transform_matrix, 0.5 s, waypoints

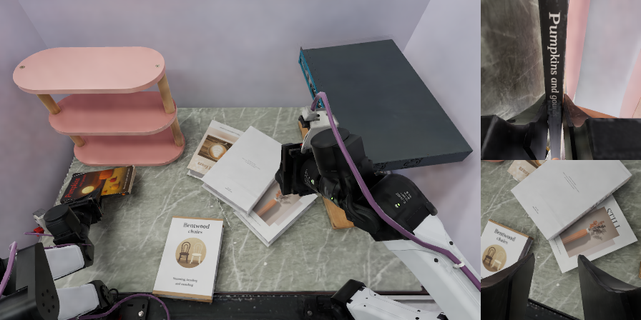R 235 -145 327, 75 35 -56, 31 -94 -18, 45. L 316 397 80, 87 32 -37, 37 7 93, 13. Camera -89 -44 844, 57 1 -82, 0 -100 -1
right matrix: 0.586 0.306 0.750 0.235 0.039 -0.936 0.351 -0.145 0.809 -0.176 -0.561 0.327; gripper: 0.045
left matrix: -0.320 0.371 0.872 0.316 0.946 0.069 0.318 0.397 0.058 0.926 -0.373 0.080; gripper: 0.013

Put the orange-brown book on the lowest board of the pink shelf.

right matrix: 0.587 0.307 0.749 0.235 0.039 -0.935 0.352 -0.145 0.808 -0.178 -0.561 0.327; gripper: 0.046
left matrix: -0.216 0.243 0.946 0.330 0.975 0.005 0.222 0.382 0.049 0.970 -0.238 0.115; gripper: 0.000
